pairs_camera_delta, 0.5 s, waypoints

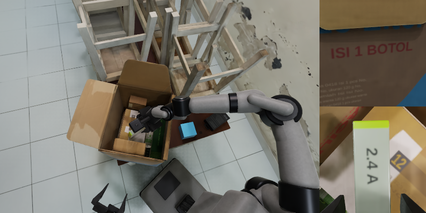R -84 93 732, -55 52 65, -57 -80 15, 39. L -186 363 703, 44 -85 28, 90 43 -9, 89. Base. Camera 1068, 9 -38 -92

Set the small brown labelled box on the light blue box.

R: position x=+17 y=-14 z=-20 rotation rx=+1.8 ry=+0.4 rz=-3.6 grip=+45 | L: position x=+0 y=+0 z=+0 rotation rx=+0.0 ry=-0.1 rz=+0.1 | base forward=+0 left=+0 turn_left=-0.1
